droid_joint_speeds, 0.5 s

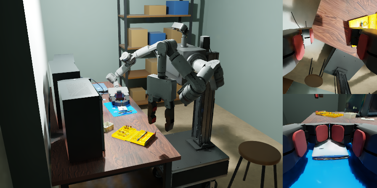R joints -33 56 -33 -22 27 -93 45, 420 -231 32, 13 98 -15, 99 -13 -1, 2. L joints -160 -55 129 -105 -82 131 -85, 379 458 174, -1 -1 -100, 39 -92 1, 106. Camera 935 1680 852, -32 -88 -34, -94 34 0

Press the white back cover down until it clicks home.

[-0.04, 0.06, -0.01, 0.16, 0.03, -0.10, 0.03, 1.00, 0.00, 0.00, 0.00, 0.00, 0.00, 0.00, 0.00, 0.00]
